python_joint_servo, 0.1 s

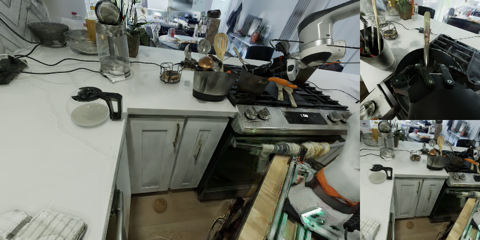R joints 30 -20 -69 -140 75 161 66, 483 -335 125, 82 2 -57, 4 -100 2, 43. Camera 262 558 379, 45 -64 -63, -73 -66 15
arm.servo_j([0.531, -0.350, -1.198, -2.447, 1.311, 2.810, 1.148])
arm.gripper.move(0.043)

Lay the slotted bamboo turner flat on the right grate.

arm.servo_j([0.258, -0.447, -0.973, -2.510, 1.052, 2.763, 1.387])
arm.gripper.move(0.044)
